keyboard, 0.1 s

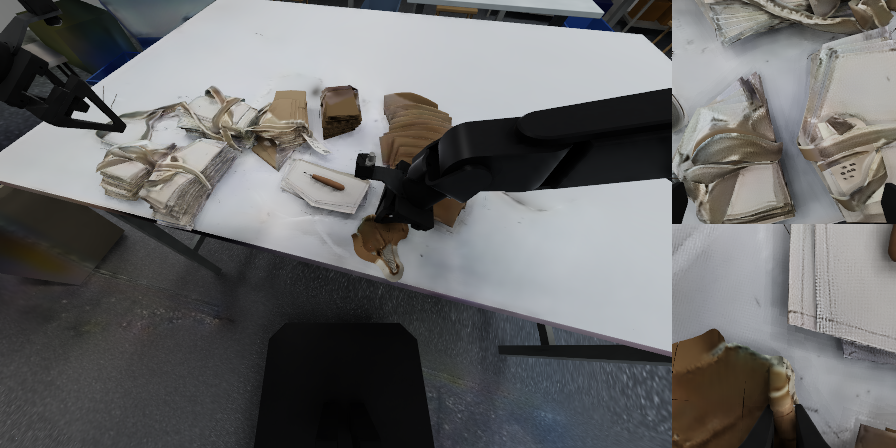R 82 334 207, -42 90 9, 19 0 98, 10. L -383 206 321, 21 91 36, 86 0 -51, 100. Base. Camera 355, 0 87 50, 100 0 0

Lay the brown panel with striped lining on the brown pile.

R> r10 s2 k1 x10
